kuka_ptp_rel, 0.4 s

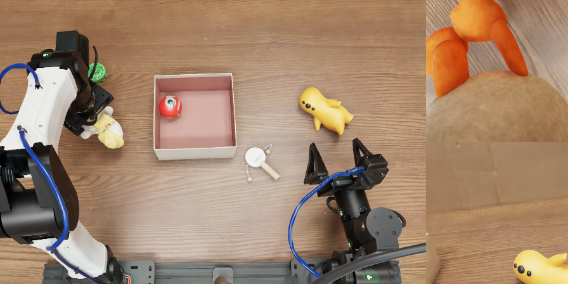R joints 2 2 1 -3 -8 10, 245 -222 193, 98 16 -6, 15 -97 -18, 93. L joints 5 107 81 -61 -9 -48, 353 308 94, 3 14 -99, 81 -59 -6, 69. Camera 29 33 895, 31 -1 -95, -1 -100 1

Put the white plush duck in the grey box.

L: PTP_REL {A1 -7.04, A2 -1.65, A3 2.96, A4 -3.41, A5 1.15, A6 9.45}
L: GRIP(62.0)
